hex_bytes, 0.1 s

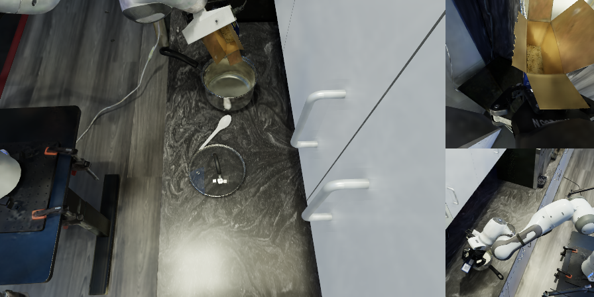R -13 653 789, 37 74 56, -87 49 -7, 43. Camera 880, 0 89 46, 100 0 0

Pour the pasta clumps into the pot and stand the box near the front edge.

8337EC7D981B722882F80
